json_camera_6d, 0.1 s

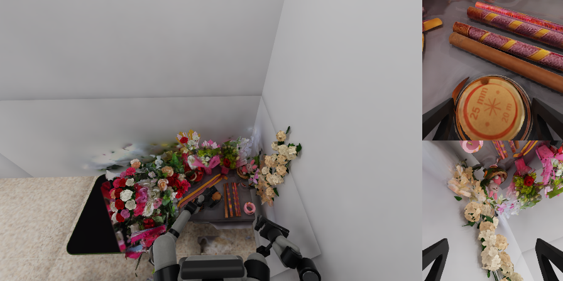R 256 370 819, -1 -14 99, -87 -49 -8, 89. L 35 393 1266, 72 8 69, 48 65 -58, 75. Camera 1228, 0 -67 -74
{"right": {"position": [0.256, 0.370, 0.819], "rotation": [-0.495, 0.861, 0.119, -0.869, -0.489, -0.077], "gripper": 0.089}, "left": {"position": [0.035, 0.393, 1.266], "rotation": [0.493, -0.754, -0.434, 0.483, 0.653, -0.584], "gripper": 0.075}}

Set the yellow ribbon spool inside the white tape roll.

{"right": {"position": [0.256, 0.370, 0.819], "rotation": [-0.495, 0.861, 0.119, -0.869, -0.489, -0.076], "gripper": 0.089}, "left": {"position": [0.031, 0.381, 1.248], "rotation": [0.496, -0.751, -0.437, 0.481, 0.656, -0.582], "gripper": 0.076}}
